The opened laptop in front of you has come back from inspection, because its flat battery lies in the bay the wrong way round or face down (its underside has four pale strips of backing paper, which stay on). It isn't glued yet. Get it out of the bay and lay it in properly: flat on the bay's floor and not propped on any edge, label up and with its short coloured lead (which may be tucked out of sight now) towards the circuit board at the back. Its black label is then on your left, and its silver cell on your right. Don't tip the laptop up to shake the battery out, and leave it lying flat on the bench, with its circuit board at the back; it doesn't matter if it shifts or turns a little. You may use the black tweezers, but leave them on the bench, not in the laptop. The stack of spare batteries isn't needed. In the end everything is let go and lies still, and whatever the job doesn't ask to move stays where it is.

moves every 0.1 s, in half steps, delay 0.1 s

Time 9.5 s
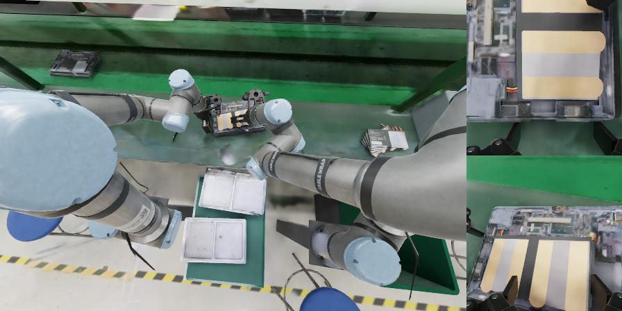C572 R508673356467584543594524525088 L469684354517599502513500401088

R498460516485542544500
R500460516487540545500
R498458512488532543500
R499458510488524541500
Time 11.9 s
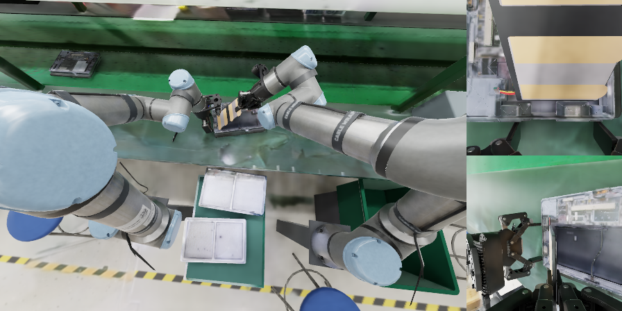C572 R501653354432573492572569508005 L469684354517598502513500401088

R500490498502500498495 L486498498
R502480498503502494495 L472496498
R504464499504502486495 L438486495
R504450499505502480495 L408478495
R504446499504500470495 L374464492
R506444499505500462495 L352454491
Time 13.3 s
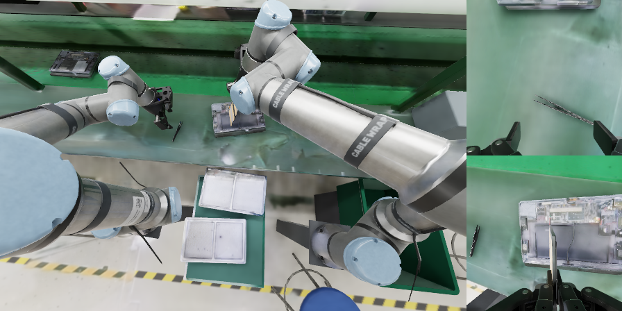C572 R502639354480598498597520510005 L419666351517598502512500401088

R498496498509500426495 L322410488
R498502498509500426495 L326410489
R498512498509500426495 L342416489500502500500
R498520500509498426495 L356424489
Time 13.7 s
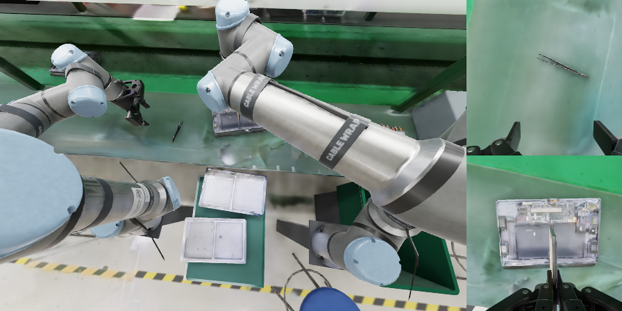C572 R502639354507600501599493510005 L401657350518598502511500401088

R500528500508498428495 L388438492
R500532500508498430495 L414452494
R502536500507498436495 L444468496
R504538501509500441495 L466480499
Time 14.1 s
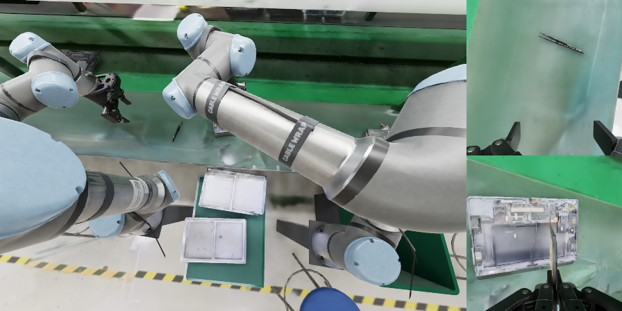C572 R502642354537593504592463510005 L386649349518598502510500401088

R504538501507500449495 L480488499
R506536501507500454495 L490494501
R504532501505498466495 L494496501
R504528501504498474495 L496496501
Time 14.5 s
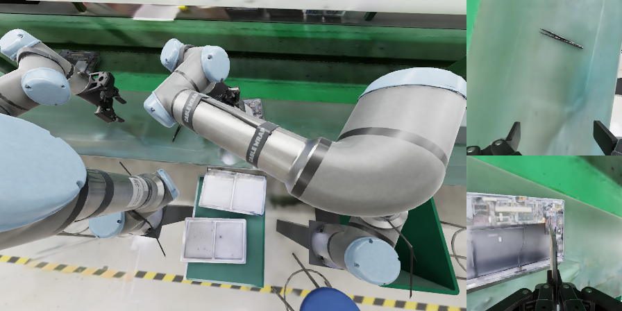C572 R503647354557582506582443509005 L383648349518598502510500401088

R502520500502498484495
R500512500501500490495
R500506500
hold
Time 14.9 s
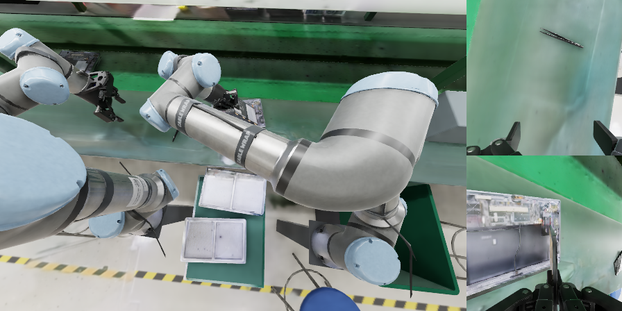C572 R503649354563577508577436508005 L383647349518598502510500401088

hold
hold
hold
hold
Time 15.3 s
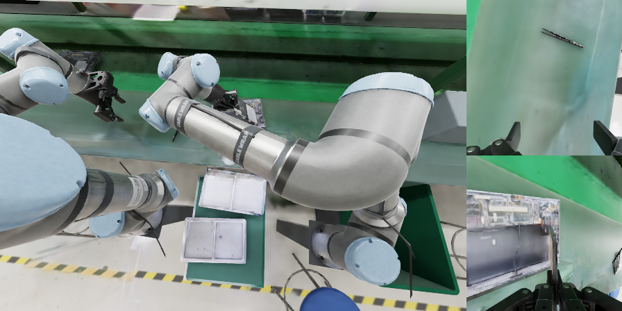C572 R503650354564577508576436508005 L383647349518598502510500401088

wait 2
R502504500
R504506503
R504510503
R504514501
R504514501
R504512501
R504510501498500500527
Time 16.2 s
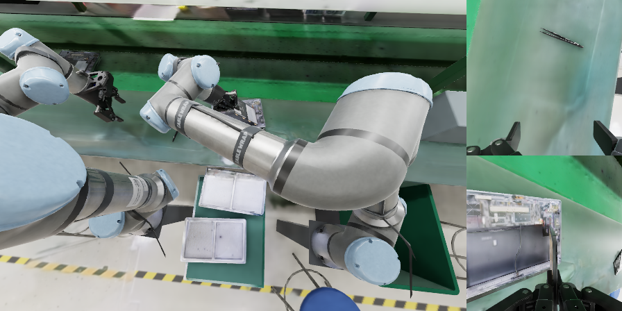C572 R503651354564577508576436508005 L383647349518598502510500401088

R504508501498500500527
R502506500498500500527
R500504500500500500527
R496508499500500500517
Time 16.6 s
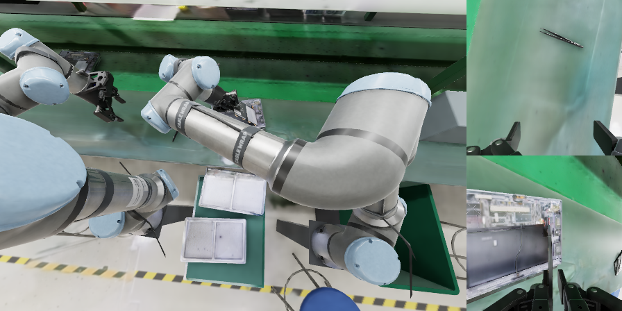C572 R503652355564577508576436508022 L383647349518598502510500401088

R490512499
R478526497
R468538495
R454552495
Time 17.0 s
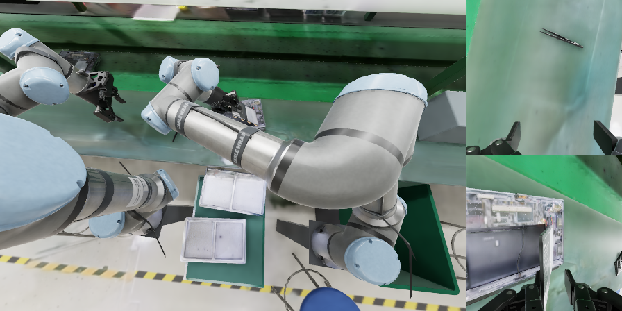C572 R502653354564576508576435508032 L383647349518598502510500401088

R446564494
R442574494
R442582494
R446582494
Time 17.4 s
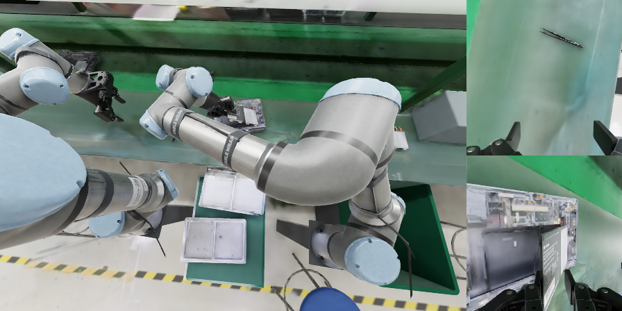C572 R496662354564576508576435508032 L383647349518598502510500401088

R450582495
R460572494
R466562495
R478542497
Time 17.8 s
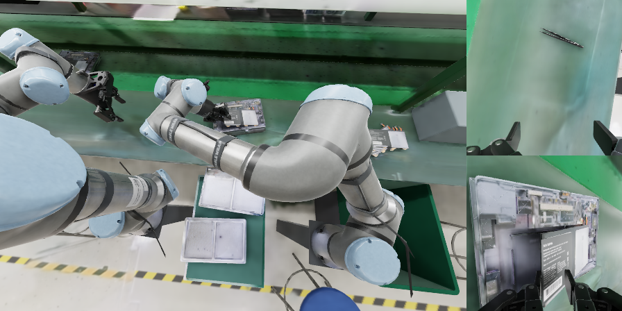C572 R491670353564576508576435508032 L383647349518598502510500401088

R486526498
R492514499
R494506499
R496504499
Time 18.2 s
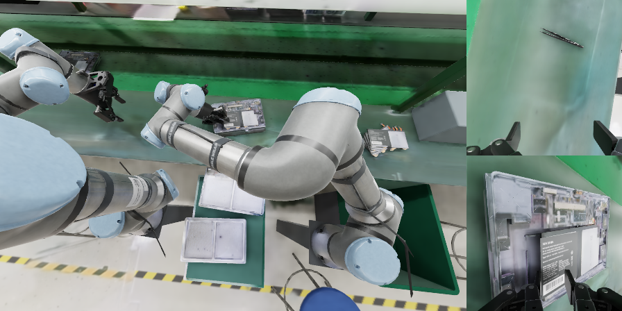C572 R489674353564576508576435508032 L383647349518598502510500401088

hold
hold
hold
hold
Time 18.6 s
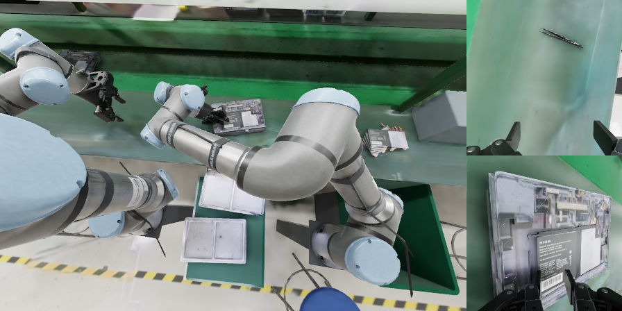C572 R488675353564577508576436508032 L383647349518598502510500401088

R494500499
R488500498
R482500497
R476500497
R474492496
R474484498
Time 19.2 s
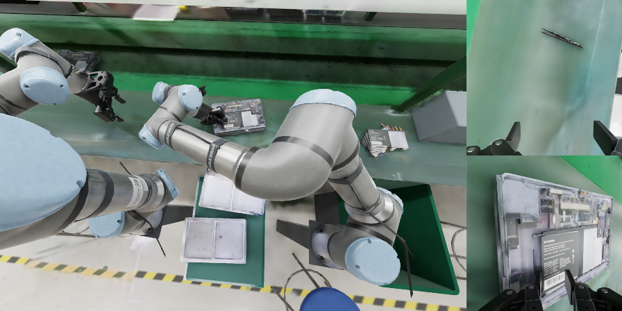C572 R486675353564577508576436508032 L383647349518598502510500401088

R476460499
R478438497
R480418497
R484402498
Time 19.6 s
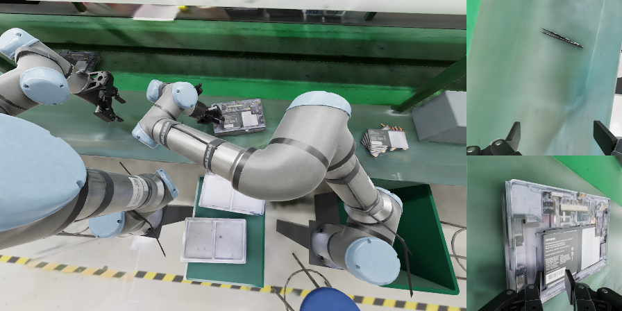C572 R483671352564577508576436508032 L383647349518598502510500401088

R488406498
R490414499
R494438499
R498460500
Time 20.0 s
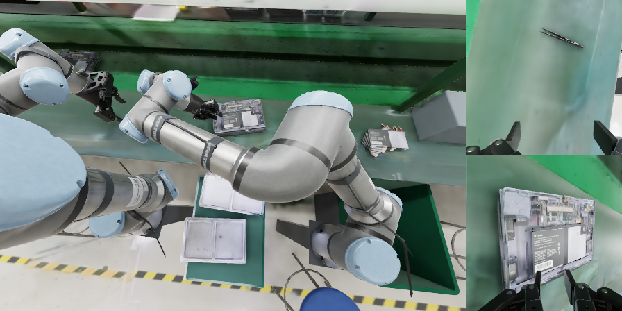C572 R481661352564576508576435508032 L383647349518598502510500401088

R500476500
R500486500
R500490500
R500492500
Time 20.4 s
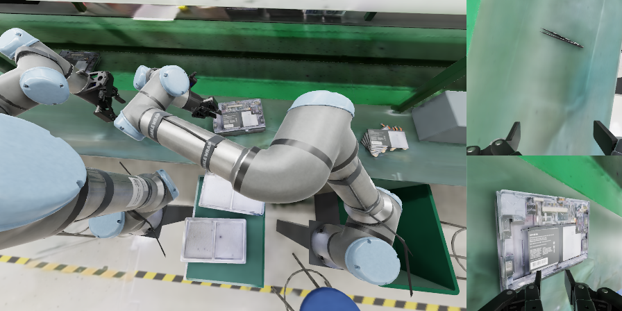C572 R481658352564576508576435508032 L383647349518598502510500401088

R500494500
R500496500
hold
hold
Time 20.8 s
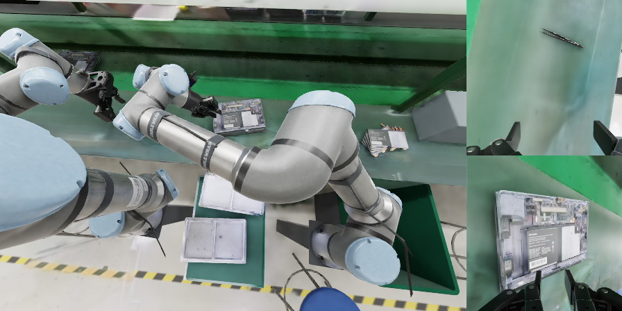C572 R481657352564577508576436508032 L383647349518598502510500401088

hold
hold
hold
hold
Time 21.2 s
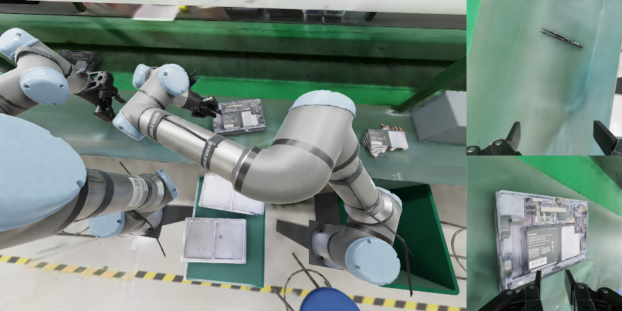C572 R481657352564577508576436508032 L383647349518598502510500401088

hold
hold
hold
hold
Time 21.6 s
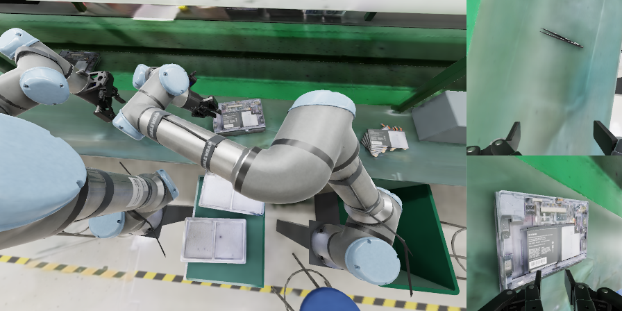C572 R481657352564577508576436508032 L383647349518598502510500401088

hold
hold
hold
hold
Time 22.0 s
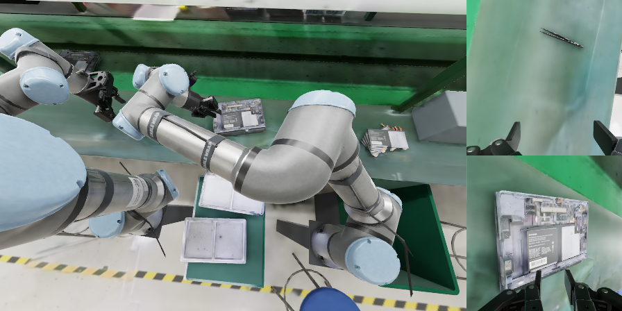C572 R481657352564577508576436508032 L383647349518598502510500401088

done
